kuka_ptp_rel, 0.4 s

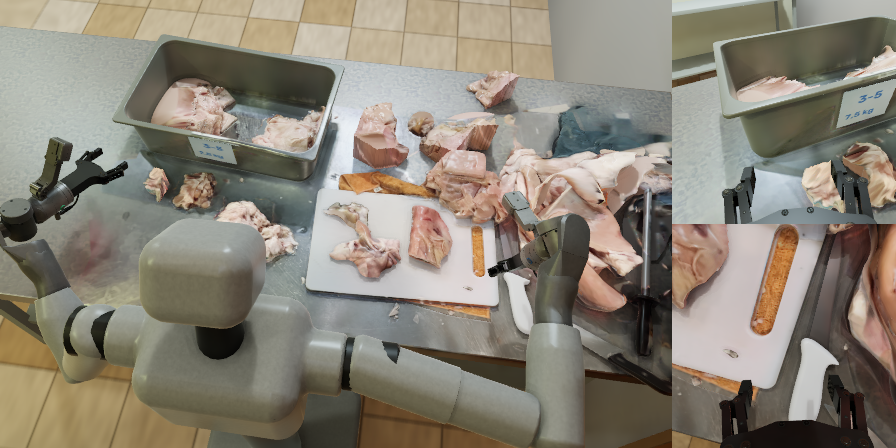R joints -70 78 76 -98 16 62 74, 327 -524 106, 24 8 -97, 39 -92 2, 72. L joints -1 27 -43 -104 -5 40 -67, 470 430 157, 89 -37 -27, -38 -92 0, 72. Camera -246 -207 1218, 50 6 -87, 13 -99 0

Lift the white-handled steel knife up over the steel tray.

R: PTP_REL {A1 4.86, A2 -8.37, A3 -6.68, A4 -4.90, A5 9.32, A6 3.23, A7 -17.93}
